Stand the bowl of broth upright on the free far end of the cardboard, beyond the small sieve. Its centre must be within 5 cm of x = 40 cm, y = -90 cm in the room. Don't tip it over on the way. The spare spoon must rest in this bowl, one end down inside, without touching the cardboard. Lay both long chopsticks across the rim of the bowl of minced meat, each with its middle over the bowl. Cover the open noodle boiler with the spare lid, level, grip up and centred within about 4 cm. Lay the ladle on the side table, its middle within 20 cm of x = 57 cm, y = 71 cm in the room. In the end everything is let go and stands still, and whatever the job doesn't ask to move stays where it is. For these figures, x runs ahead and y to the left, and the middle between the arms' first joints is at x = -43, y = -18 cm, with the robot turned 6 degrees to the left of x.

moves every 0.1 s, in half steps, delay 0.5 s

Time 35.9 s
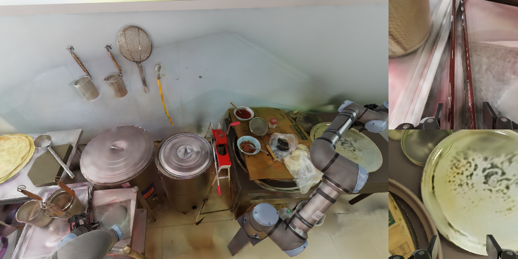C548 R775727456514594531591500458061 L349796329479585548592500540050

L500498500500500500460
L501498498500500500475
L501498498500500500486
L501498498500500500486
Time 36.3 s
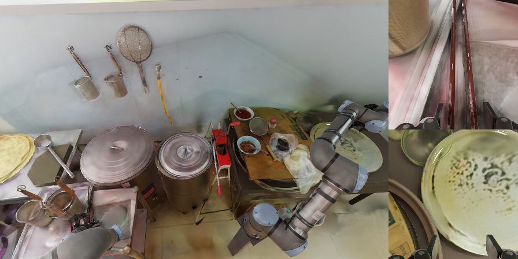C548 R775727456514594531591500458061 L349798330479585549592500540045

L501500498500500500486
hold
hold
hold
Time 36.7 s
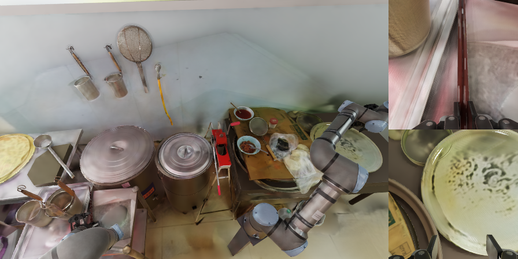C548 R775727456514594531591500458061 L349798330479585549592500540014

hold
hold
hold
hold
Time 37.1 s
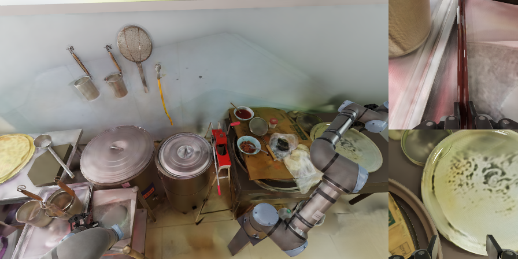C548 R775727456514594531591500458061 L349798330479585549592500540014

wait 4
L506472492
L511444481
L525406470
L540378462
L580364476498506499490
L616360494498510499490
L654364516496514498490
L679370533494516499490
L698380544494518499490
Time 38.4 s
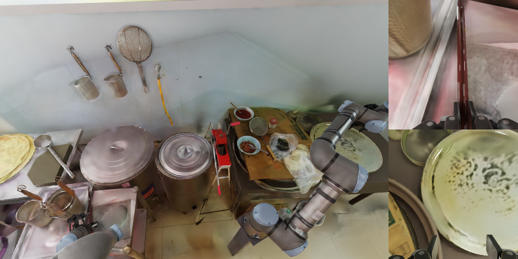C548 R775727456514594531591500458061 L350792328479585549592500540013

L707388550494520499490
L716400554496524500490
L723408558496526500490
L733420560498528499490
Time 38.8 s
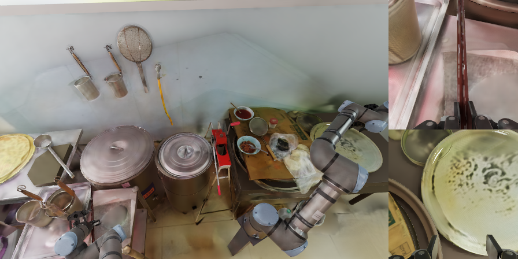C548 R775727456514594531591500458061 L362775327481585549593500537013

L742428565498530499490
L749438568498532499490
L753446570500534500490
L756454572500536500490
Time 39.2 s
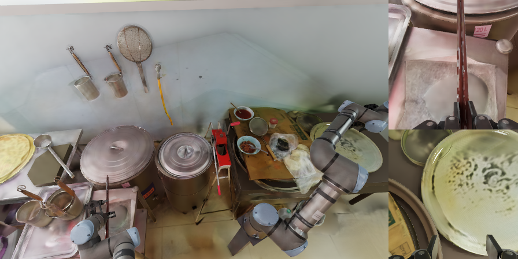C548 R775727456514594531591500458061 L386762334485587548596500529013

L760460573500538500490
L762462574500538500490
L764466573500538500490
L764466573500538500490
